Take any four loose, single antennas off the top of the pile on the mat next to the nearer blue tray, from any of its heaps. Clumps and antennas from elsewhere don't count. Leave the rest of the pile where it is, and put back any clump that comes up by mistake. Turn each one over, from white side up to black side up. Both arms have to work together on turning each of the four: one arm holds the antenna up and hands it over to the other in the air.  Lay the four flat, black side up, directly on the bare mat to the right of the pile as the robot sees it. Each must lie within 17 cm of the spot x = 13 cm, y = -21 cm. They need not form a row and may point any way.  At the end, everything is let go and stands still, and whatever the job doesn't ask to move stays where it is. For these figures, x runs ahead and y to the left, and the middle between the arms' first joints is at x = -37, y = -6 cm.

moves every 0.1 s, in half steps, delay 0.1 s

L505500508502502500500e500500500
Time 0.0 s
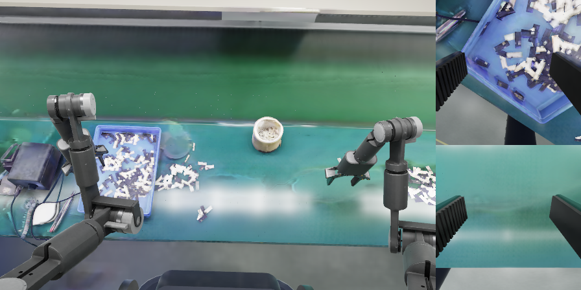C563 R606778353499600496600501496074e629744298 L399764359497600491580508560075e419739317

R504502498 L526498528506510502500e504498502
R504502498 L553498556510520503500e504494506
L582498576512530503500e507490509
L613500581514536503500e509486513
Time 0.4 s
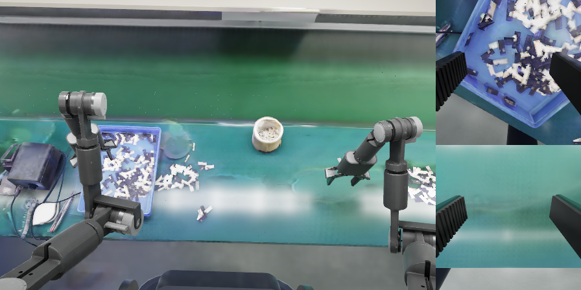C563 R606778353499600496600501496074e629744298 L407764368495600497585506552075e419738318

L643504577514540501500e511484513
L665514559510542499500e511482515
L679524534506540500500e513482515
L681536503502538498500e515482513
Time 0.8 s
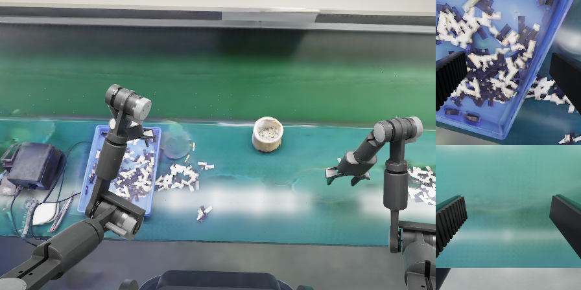C563 R606778353499600496600501496074e629744298 L437766382496600507596503526075e420735320

L673546476498536496500e517482511
L653552456494530498500e517484511
L626554444490522499500e517484509
L598548444490516501500e517488507
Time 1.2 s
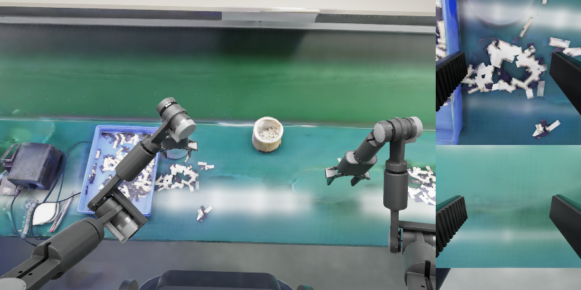C563 R606778353499600496600501496074e629744298 L471777377499600504600500504075e423732323

L568538452492512501500e512490505
L542522469496506500500e508496501
L517506487e504500500
L508498495
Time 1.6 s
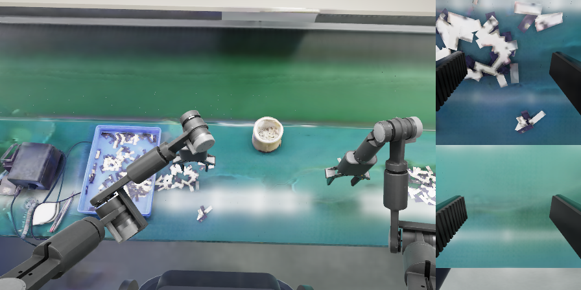C563 R606778353499600496600501496074e629744298 L482784369499600500600501497075e425730324

L506498498
L506498498
L506498498
L504498498
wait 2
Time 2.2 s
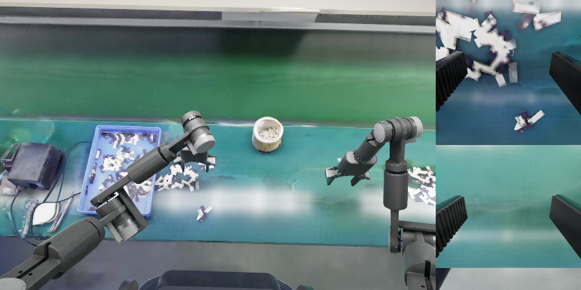C563 R606778353499600496600501496074e629744298 L483784369499600500600501497075e425730324

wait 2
R488500501500492504500 L502500496500516500495
R476500504500484506500 L501500492500532500495
R474502504501484508500 L499502490500536500492e471486518
R472502504503484508500 L499502492500534500500e469484519
R472504504503482508494 L494502496502534502494
